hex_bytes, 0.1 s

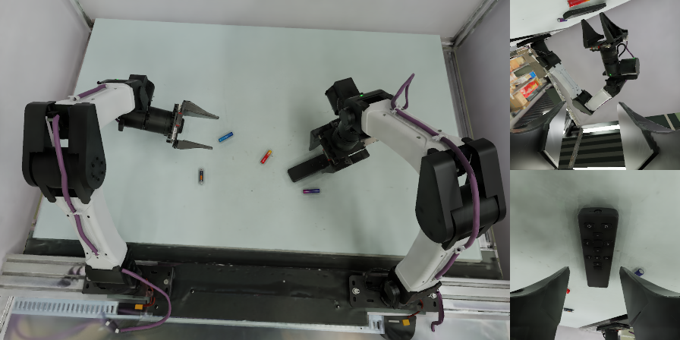R 180 784 340, -3 100 7, 43 7 -90, 65. L -100 689 365, 94 33 -9, 21 -34 92, 64. Camera 821, 1 93 36, 100 -1 0

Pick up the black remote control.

8047FD8267E57FD8014FA8008008008008008004F9
